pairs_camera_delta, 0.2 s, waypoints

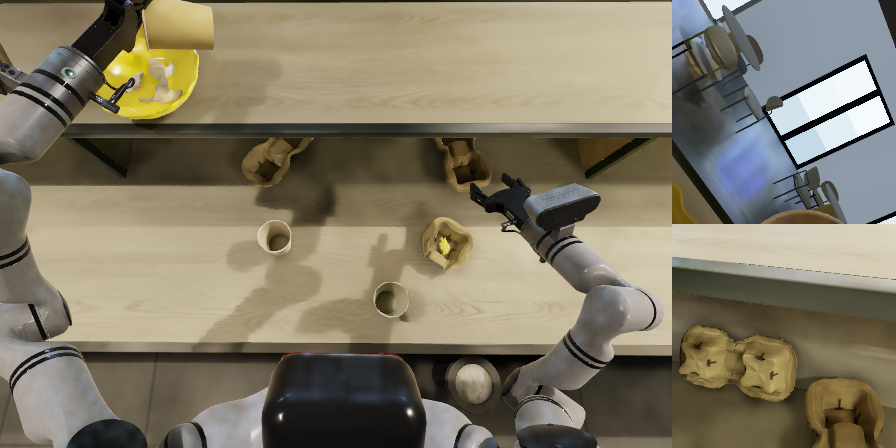R 313 -78 726, -23 -59 77, 96 -29 6, 64. L -266 -310 498, 34 -85 40, 44 -23 -87, 3. Camera 858, -1 -29 -96

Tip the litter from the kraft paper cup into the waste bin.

L: position x=+2 y=+1 z=+1 rotation rx=-0.1 ry=+0.1 rz=+0.2 grip=-2
